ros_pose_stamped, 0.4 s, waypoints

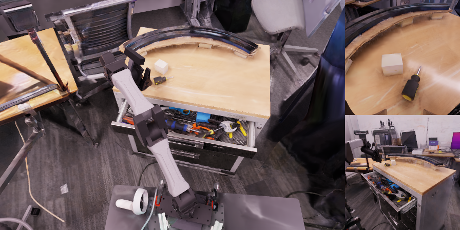R 457 278 55, 75 -46 -48, -52 -85 1, 59. Camera -200 5 854, 53 12 -84, 22 -97 0
pose: {position: {x: 0.4566, y: 0.2776, z: 0.0546}, orientation: {x: 0.828, y: -0.229, z: 0.491, w: 0.144}}
gripper: {position: 0.0593}

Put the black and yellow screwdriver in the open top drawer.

pose: {position: {x: 0.4816, y: 0.2532, z: 0.0434}, orientation: {x: 0.810, y: -0.252, z: 0.503, w: 0.164}}
gripper: {position: 0.0596}
